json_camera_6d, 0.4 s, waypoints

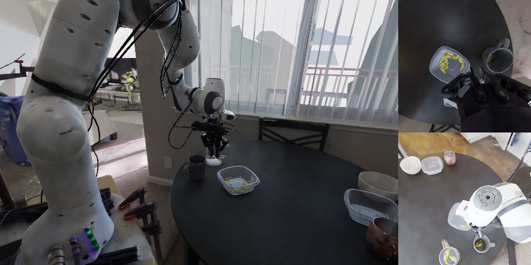R 72 102 954, 2 93 37, -83 -19 53, 25. Camera 611, 1 -92 -38
{"arm": {"position": [0.072, 0.102, 0.954], "rotation": [-0.563, 0.322, -0.761, -0.826, -0.192, 0.529], "gripper": 0.025}}

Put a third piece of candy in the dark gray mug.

{"arm": {"position": [0.208, 0.170, 0.942], "rotation": [-0.780, 0.238, -0.579, -0.626, -0.305, 0.718], "gripper": 0.025}}
